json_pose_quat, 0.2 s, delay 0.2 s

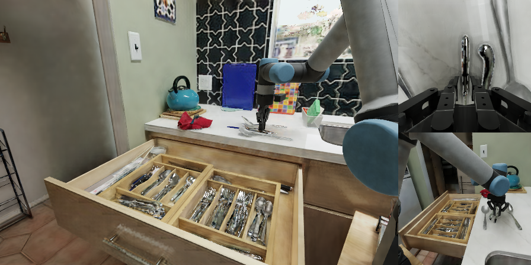R 541 -305 26, 0 0 -100, -15 99 0, 17. Camera 131 525 301, 67 -67 -33, -71 -71 -1
{"arm": {"position": [0.541, -0.305, 0.026], "rotation": [0.001, -0.075, 0.997, -0.001], "gripper": 0.017}}

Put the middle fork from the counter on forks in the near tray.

{"arm": {"position": [0.541, -0.303, 0.023], "rotation": [0.001, -0.076, 0.997, -0.001]}}
